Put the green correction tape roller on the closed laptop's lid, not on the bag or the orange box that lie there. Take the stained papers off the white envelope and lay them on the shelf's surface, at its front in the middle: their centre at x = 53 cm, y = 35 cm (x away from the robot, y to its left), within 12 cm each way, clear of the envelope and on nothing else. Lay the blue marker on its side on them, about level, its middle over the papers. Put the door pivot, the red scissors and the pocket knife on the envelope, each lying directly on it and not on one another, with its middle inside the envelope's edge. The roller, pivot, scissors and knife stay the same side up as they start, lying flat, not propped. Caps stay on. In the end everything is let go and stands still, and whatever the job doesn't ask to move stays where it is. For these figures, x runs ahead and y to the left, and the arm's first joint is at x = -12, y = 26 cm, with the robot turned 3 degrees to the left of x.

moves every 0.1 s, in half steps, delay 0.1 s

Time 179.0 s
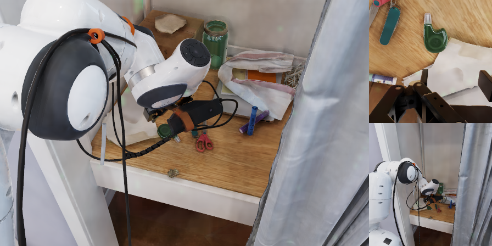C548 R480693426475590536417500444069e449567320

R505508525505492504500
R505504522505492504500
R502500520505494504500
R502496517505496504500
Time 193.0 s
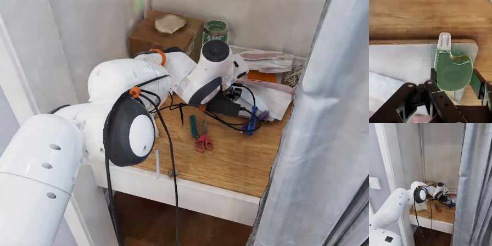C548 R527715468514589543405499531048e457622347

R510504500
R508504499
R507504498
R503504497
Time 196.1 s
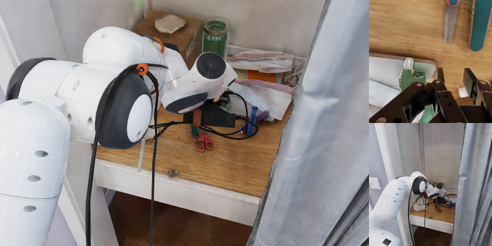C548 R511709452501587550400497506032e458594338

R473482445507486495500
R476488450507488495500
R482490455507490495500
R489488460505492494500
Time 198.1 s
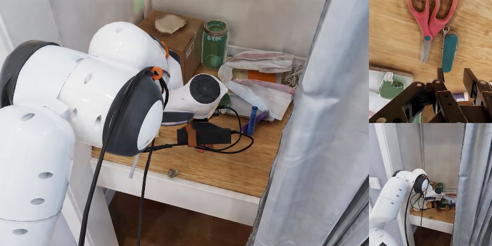C548 R503710439495584554400499493032e463584330

R502504504
R502504504
R502504504
R502504504
R502504504
R502504504
R502504504
R502504504
R502504504
R502504504
R503502505
R502502507
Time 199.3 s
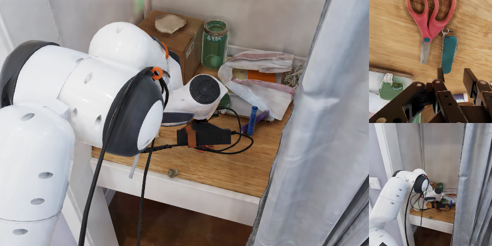C548 R503710439495584553400499493032e463585330

R502500507
R502500504
hold
hold
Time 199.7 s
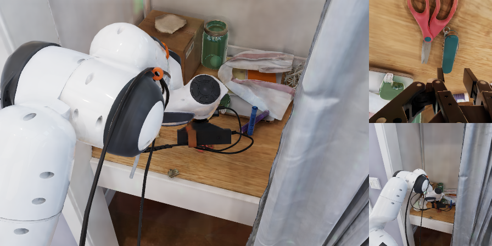C548 R503710439495584554400499493032e463585330

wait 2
R500506503
R499510504
R501516506500498500500
R501520508
R501520508
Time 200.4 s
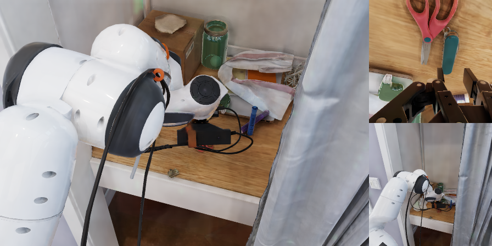C548 R503712440495584554400499493032e463586331

R502520510
R502520510
R504520508501498498500
R504520508
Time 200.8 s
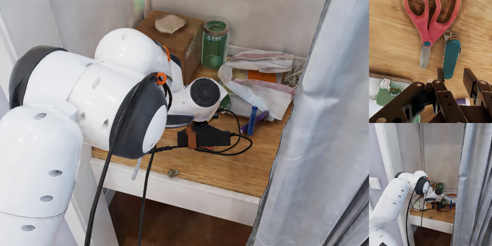C548 R503715441495584554400499492032e464589332

R504520508
R502520510501496498500
R502514507
R501512506
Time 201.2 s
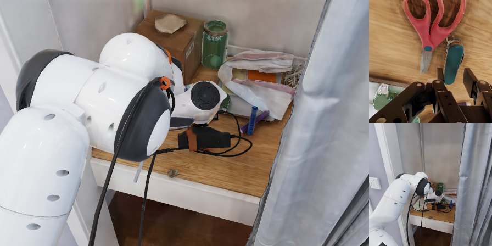C548 R503718442495584554400499491032e465591333

R502512504
R500514503
R502516501
R502516501
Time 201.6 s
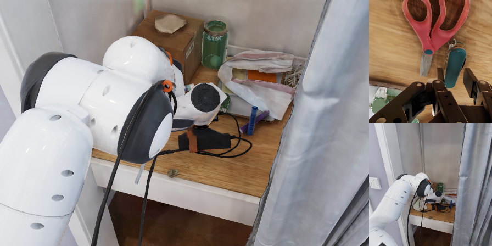C548 R503719442495584554400499491032e466593334

R502516501
R502516501
R500516503
R499518502
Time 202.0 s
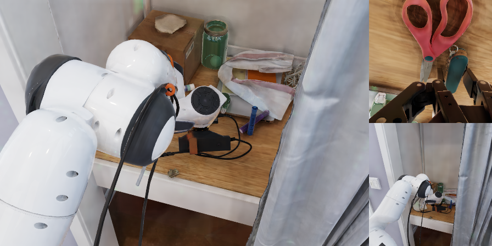C548 R503721442495584554400500491032e467594334

R500524500
R500500500
R500500500
hold
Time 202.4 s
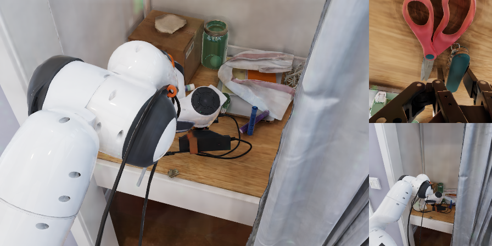C548 R504721443495584555400500491032e467595334

hold
R498498496498498499468
R497496495497496500468
R498498493497496500472
R496498492497496500481
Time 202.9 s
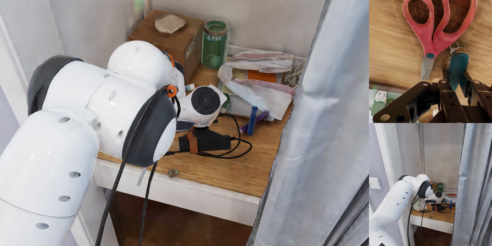C548 R504721443495584555400500491020e467595334

R495498493497496500481
R495498493497496500481
R495452493
R495408493
R471398510497486500490
R445402523496478502490
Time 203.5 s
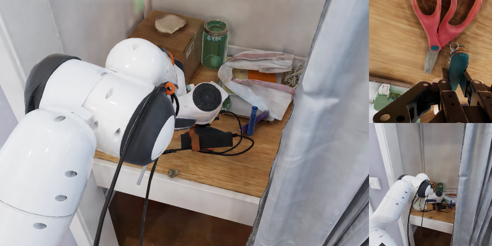C548 R505717445495583555401501489020e466593334

R426424525495472503490
R418454528493470502490
R417474533493470502490
R419484543493470502490
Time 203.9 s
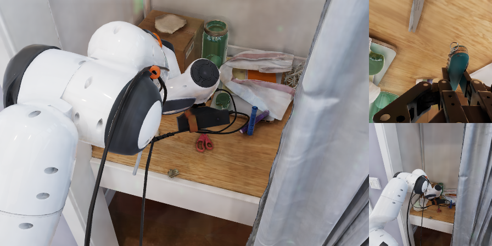C548 R495706451487583554403502474020e462588333

R421492549495470503490
R425498558496470502490
R427506562496470502490
R429514566496470502490
